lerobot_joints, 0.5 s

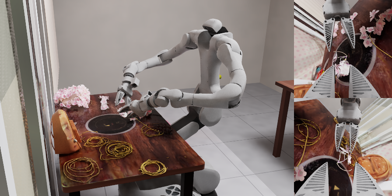R joints -71 -59 -28 -103 -1 16 41, 546 -67 119, 41 76 -50, 71 8 70, 77. L joints 62 56 40 -108 4 -4 -37, 558 17 112, 43 -74 -52, -71 8 -70, 43. Camera 993 1630 821, -32 -88 -34, -94 34 0
{"right_j1.pos": -70.6, "right_j2.pos": -58.7, "right_j3.pos": -27.7, "right_j4.pos": -103.3, "right_j5.pos": -1.4, "right_j6.pos": 15.6, "right_j7.pos": 41.2, "right_grip.pos": 64, "left_j1.pos": 62.2, "left_j2.pos": 56.3, "left_j3.pos": 39.6, "left_j4.pos": -108.2, "left_j5.pos": 4.4, "left_j6.pos": -4.0, "left_j7.pos": -36.6, "left_grip.pos": 36}

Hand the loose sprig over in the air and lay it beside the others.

{"right_j1.pos": -66.4, "right_j2.pos": -52.1, "right_j3.pos": -31.9, "right_j4.pos": -98.4, "right_j5.pos": -5.7, "right_j6.pos": 15.8, "right_j7.pos": 40.5, "right_grip.pos": 31, "left_j1.pos": 62.2, "left_j2.pos": 56.2, "left_j3.pos": 39.6, "left_j4.pos": -108.2, "left_j5.pos": 4.4, "left_j6.pos": -4.0, "left_j7.pos": -36.6, "left_grip.pos": 0}
